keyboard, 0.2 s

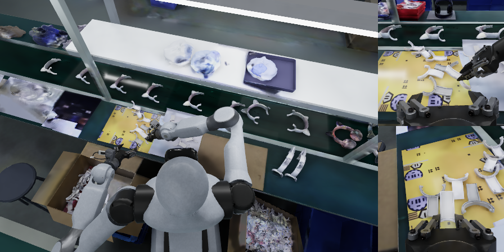R -276 1220 660, -57 76 29, 51 6 86, 28. L -355 1152 562, 20 58 79, 97 -2 -23, 90. Camera 1271, 0 85 52, 100 0 0

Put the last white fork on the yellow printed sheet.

R> a6 f6 w1 x11
